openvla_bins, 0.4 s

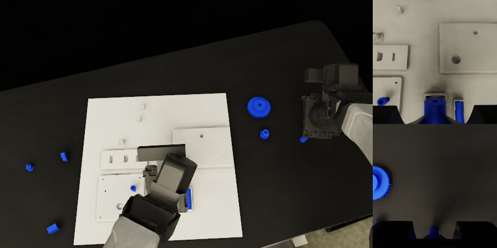R 305 29 808, 3 5 100, 100 6 -3, 14. L -40 170 733, 0 -11 99, 100 -5 0, 30. Camera 777, 0 -44 -90

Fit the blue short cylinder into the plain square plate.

128 128 128 128 128 128 5 128 129 133 107 128 128 63
